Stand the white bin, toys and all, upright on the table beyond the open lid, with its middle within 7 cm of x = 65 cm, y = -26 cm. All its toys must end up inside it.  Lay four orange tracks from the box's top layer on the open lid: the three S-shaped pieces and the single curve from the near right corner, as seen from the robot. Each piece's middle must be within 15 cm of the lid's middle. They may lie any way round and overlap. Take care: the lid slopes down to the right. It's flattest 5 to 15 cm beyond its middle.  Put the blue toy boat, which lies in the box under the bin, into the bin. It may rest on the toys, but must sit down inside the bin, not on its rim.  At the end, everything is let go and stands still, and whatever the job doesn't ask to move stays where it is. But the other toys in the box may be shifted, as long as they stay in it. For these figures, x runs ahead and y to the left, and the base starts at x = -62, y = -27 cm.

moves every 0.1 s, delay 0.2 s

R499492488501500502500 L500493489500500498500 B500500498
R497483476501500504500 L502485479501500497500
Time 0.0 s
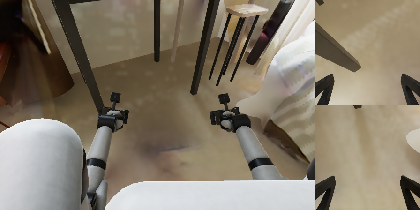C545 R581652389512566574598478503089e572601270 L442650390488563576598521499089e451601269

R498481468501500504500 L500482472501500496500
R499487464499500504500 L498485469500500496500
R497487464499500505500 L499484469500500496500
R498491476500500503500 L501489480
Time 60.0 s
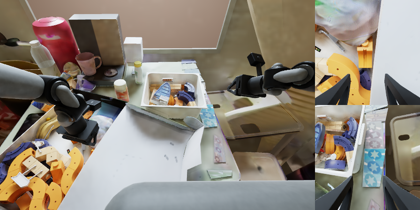C546 R575597368475571566596524510040e606509272 L440620319502600504597499474045e429505269

L482503478498498500500e486505480
L484502482498498500500e486506482
L491502487
L494501491
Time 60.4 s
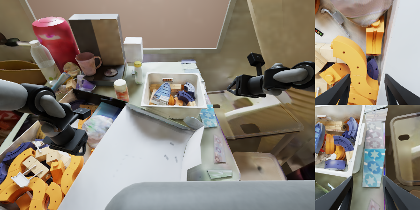C546 R575597368475571566596524510040e606509272 L433622312501600502597499476045e426506264

L496500492499499500500
L496499493
L495500492e493503491
L496500492e493504490
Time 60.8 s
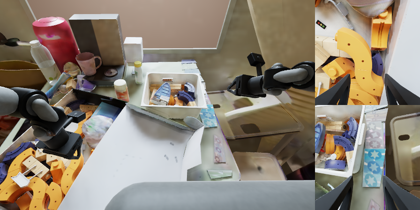C546 R575597368475571566596524510040e606509272 L431622310501600502597500476045e424507261

L497501492
L496499494499499500500
L498498496
L500498497
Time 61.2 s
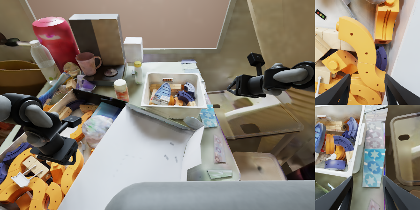C546 R575597368475571566596524510040e606509272 L428623307500600500597500477045e422508259

L501498499
L502498500
L502498500
L502498499
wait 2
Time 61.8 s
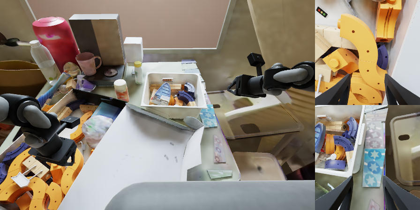C546 R575597368475571566596524510040e606509272 L428623306500600500597500477045e422508258

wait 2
L500511501
L500521501500501500500
L499524500
L498513501
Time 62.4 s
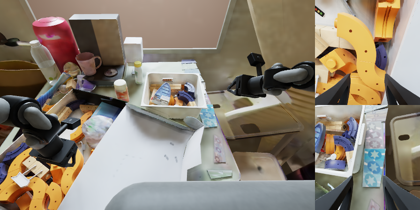C546 R575597368475571566596524510040e606509272 L429627305501600500597499477045e422509259

L498510502
L498510503
L497511503500501502500
L497508503
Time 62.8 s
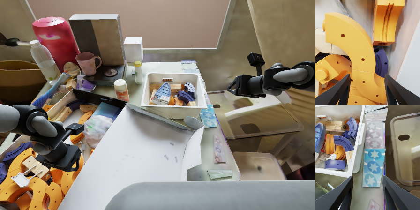C546 R575597368475571566596524510040e606509272 L429632305502600499597498476045e422512263

L497507504e497507502
L497507505e496507501
L496504502
L496504498
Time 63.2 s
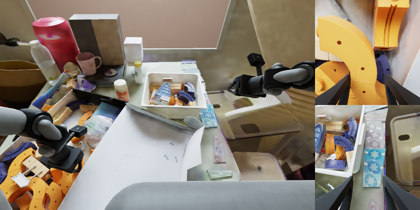C546 R575597368475571566596524510040e606509272 L429635307501600500597499475045e421515266

L496505500
L497504501501499501495
L496502502501499501495
L496500502501500501495
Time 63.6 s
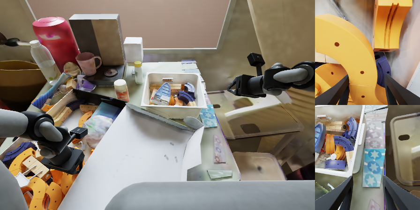C546 R575597368475571566596524510040e606509272 L429637305502600499597498475043e421516266

L497500502501500501495
L497499502501500501495
L498499502500499501495
L498499501500499501495
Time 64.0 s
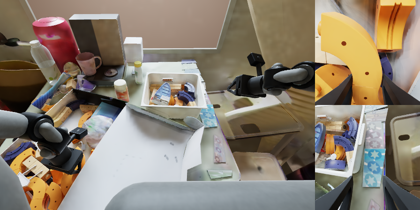C546 R575597368475571566596524510040e606509272 L429637306501600499597499475035e421516266

L497499501500500501495
L500499500500500500495
L500499500500500500495
L500499500500500500495
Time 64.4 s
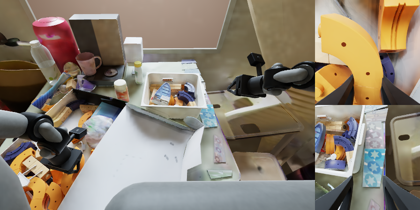C546 R575597368475571566596524510040e606509272 L428637306500600500597500475033e421516266

L500499500500500500508
hold
hold
hold
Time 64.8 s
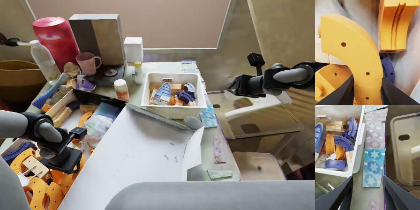C546 R575597368475571566596524510040e606509272 L428637306500600500597500475033e421516266

L498496505500500500505
L496492509
L496480508
L500470507
L505462508
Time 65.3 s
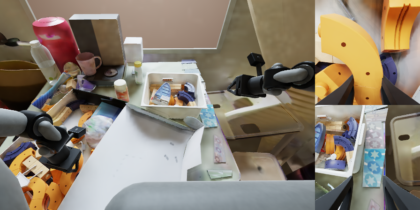C546 R575597368475571566596524510040e606509272 L426635307499600498597500475033e421515265

L510460508
L510464510
L509470510
L507484505
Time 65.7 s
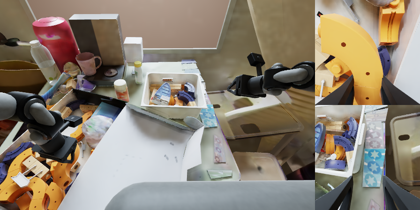C546 R575597368475571566596524510040e606509272 L428621310499600499597501475033e422509261

L505493503
L503498500
L503498499
L503498499
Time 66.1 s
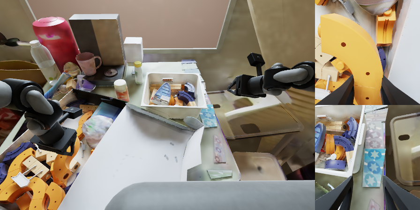C546 R575597368475571566596524510040e606509272 L429618311499600500597501475033e422507259

L502499500
hold
hold
hold
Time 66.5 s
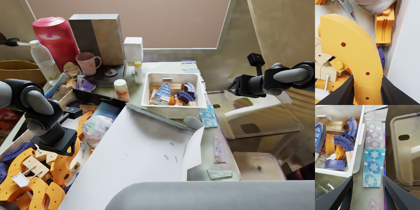C546 R575597368475571566596524510040e606509272 L429617311500600500597500475033e422507259

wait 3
L509499501500505500500
L517498502500509501500
L529499504500515501500
L533499505500519502500
L535499505499521502500
L535499505499520502500
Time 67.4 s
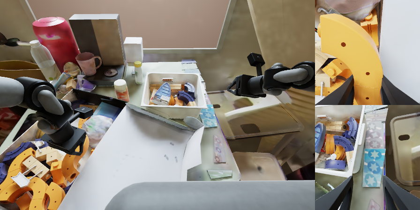C546 R575597368475571566596524510040e606509272 L438617312500600499593500463033e423507262

L536499505500520501500
L537498506500521501500
L537498507500521501500
L538499507501520501500
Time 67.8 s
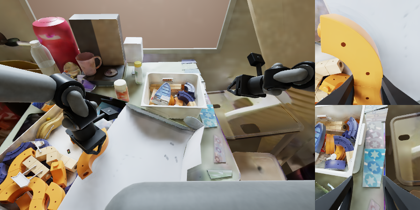C546 R575597368475571566596524510040e606509272 L454617314498600498577501436033e427507270

L538501506500520501500
L537502506500520502500
L523501504500513501500
L523503502500513501500
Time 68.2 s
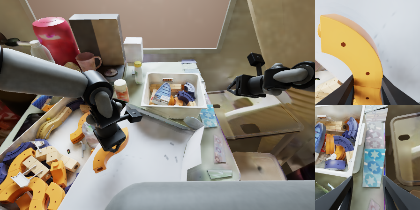C546 R575597368475571566596524510040e606509272 L468617317496600500557502418033e433507278

L527505504500516501500
L524504503500512500500
L524503504500513501500
L528504505500516502500
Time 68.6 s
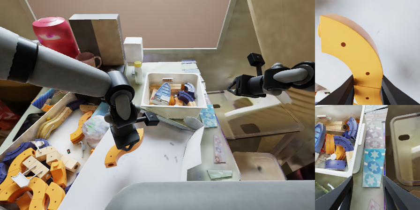C546 R575597368475571566596524510040e606509272 L479619318496600500541502409033e438509285

L524503503500512501500e511507515
L523503505500512501500e511508513
L525506505500516501500
L523504503500512500500
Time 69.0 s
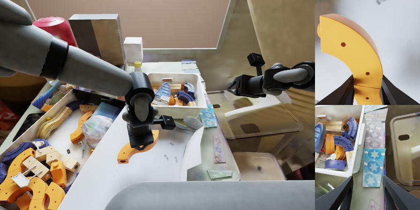C546 R575597367475571566597524510040e606509272 L487620320494600501524502403033e444511291

L525502506500512500500
L528504507500516501500
L523503505501513501500
L518509503500511500500
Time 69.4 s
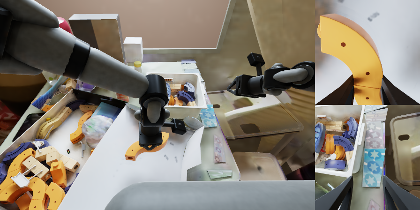C546 R575597368475571566596524510040e606509272 L497622321493600500504501400033e450513295

L513514506501511501500
L515516505501511501500
L509512497499507501500
L501512499499504500500
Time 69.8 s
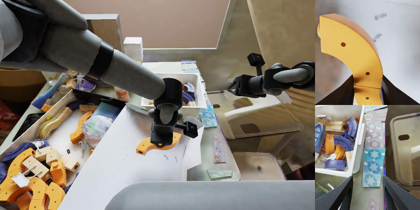C546 R575597368475571566596524510040e606509272 L506625323494600503490503401033e456514299

L497512501500503500500
L495513502
L498511500500502501500
L499507501
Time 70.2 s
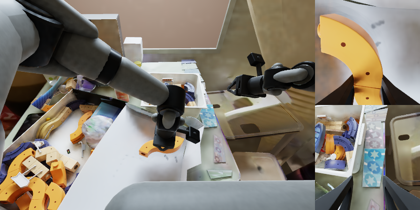C546 R575597368475571566596524510040e606509272 L506629323494600502486501401033e458517301

L497507501500502500500
L497508502500503500500
L497508501
L498506500
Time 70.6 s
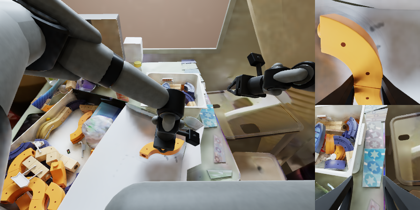C546 R575597368475571566596524510040e606509272 L506631323494600503484502401033e459519302

L498505500
L497504501501501501519
L497503501501501501519
L497502501501501501512
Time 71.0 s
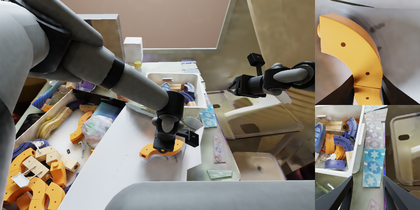C546 R575597368475571566596524510040e606509272 L506633323494600502483501401038e459520302

L497501502
L497501502
L498501502e496503500
L498500501e496503500
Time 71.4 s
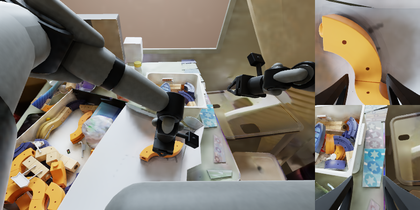C546 R575597368475571566596524510040e606509272 L506633323494600502483501402050e459520302

hold
hold
L501498500
hold
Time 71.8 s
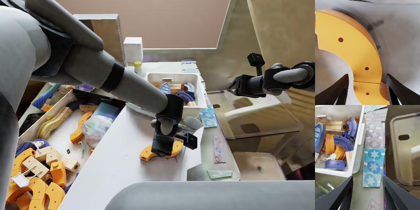C546 R575597368475571566596524510040e606509272 L505634322493600502482501402050e458519302

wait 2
L502486500
L503472500
L492465497500503499500
L480466491499506499500
L469478488499508499500
L462491487499509500500
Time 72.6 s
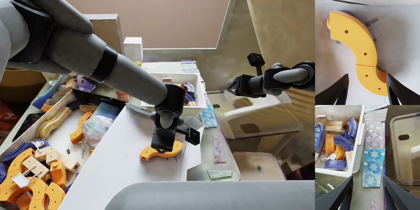C546 R575597368475571566596524510040e606509272 L504622321495600503477502403050e455511297

L462496486498510499500
L478497491498506499500e481492483
L479495492499505500500e480494482
L473497487498508499500
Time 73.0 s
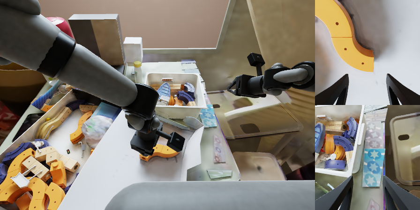C546 R575597368475571566596524510040e606509272 L490620316496600502465500406050e447502286

L466496483498510498500
L474498491499504500500
L479495491499505499495e481498477
L475496487498509499495e476499469
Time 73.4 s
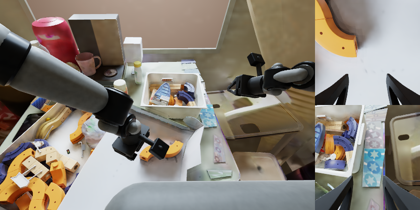C546 R575597368475571566596524510040e606509272 L479619311498600501456500410050e439500277

L464496484498508498500
L476499488498505499500
L476497491499505500500
L471496491499509500500e481504467
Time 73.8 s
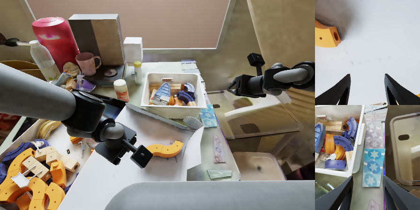C546 R575597366475571566597524510040e605509271 L470618304501600498445499416045e431499265

L460497486499509500500e477507457
L474501488498503499500
L477500491499504499500
L470501486498508500500
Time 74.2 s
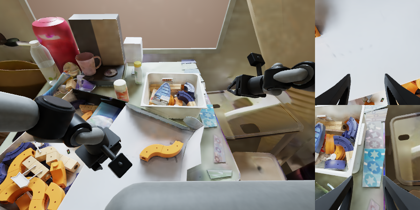C546 R575597366475571566597524510040e605509271 L461616302502600499436500423045e426500253

L460502484498508500500e488509467
L476500493500504499500e488511475
L476502490499502499500
L471505485498505499500
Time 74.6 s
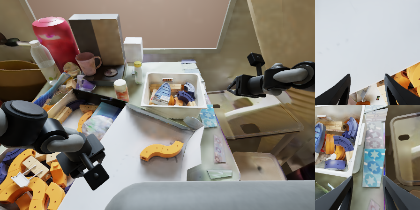C546 R575597368475571566596524510040e606509272 L450617298503600497428500431045e424501246

L462505486499506500500
L476504488499503500500e494507486
L480504489499503499500e493508487
L478506486498505498500
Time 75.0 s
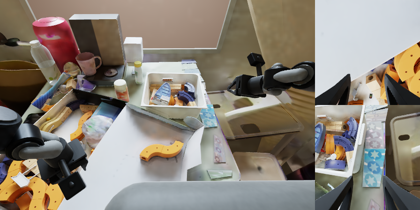C546 R575597368475571566596524510040e606509272 L439619294503600496423499436045e422504241

L475507485498504499500
L477505489498503500500
L488504491498503499500
L489504491e496504495
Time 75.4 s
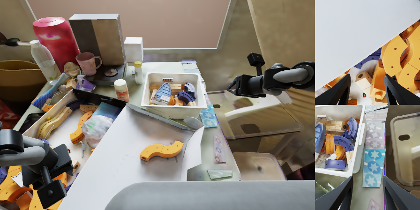C546 R575597368475571566596524510040e606509272 L431620291504600495418500442045e421506238

L490503491499502499500e496504494
L490503490
L493504489498501499500
L492503492
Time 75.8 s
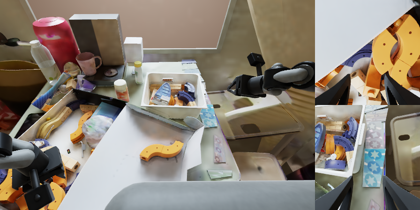C546 R575597368475571566596524510040e606509272 L427621290504600495417501445045e420506237

L491503492498501500500
L492503492498502499500
L493503493
L497502495
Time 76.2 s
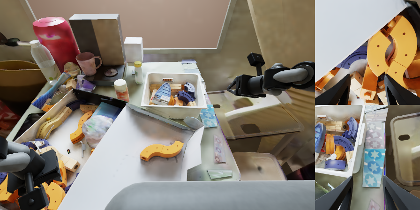C546 R575597368475571566596524510040e606509272 L424621288504600494416501446045e420507237

L500501496
L500501496
L500501496
L500501496
L499501497
hold
